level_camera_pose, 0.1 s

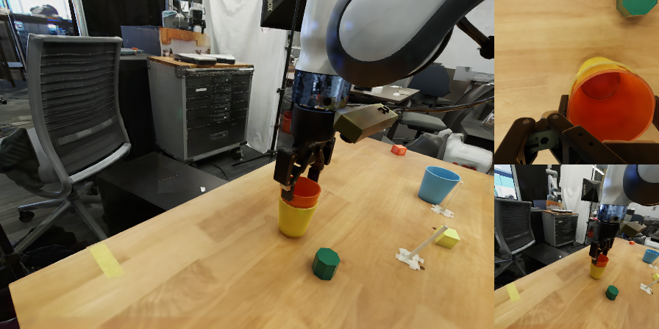R 127 252 387, 3 100 -1, -73 1 -68, 78. Camera 351, 5 47 88, 100 -10 0
R532563347503600499427501432078

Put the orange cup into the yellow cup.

R531564347500600500427500432039
